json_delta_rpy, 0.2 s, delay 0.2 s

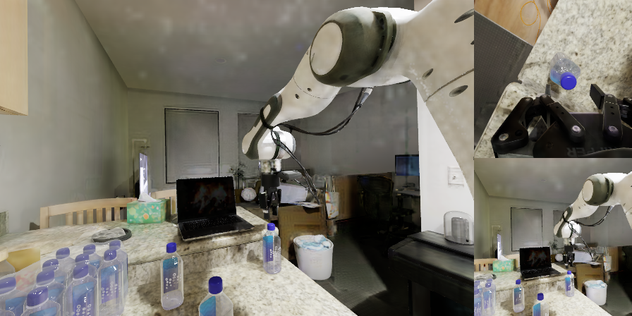R 558 -302 213, -1 1 -100, -13 99 1, 65. Camera 111 324 434, 71 -70 1, -70 -71 -2

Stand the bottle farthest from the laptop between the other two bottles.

{"arm": {"position": {"x": -0.2, "y": -0.1, "z": -8.6}, "grip": 0.72}}
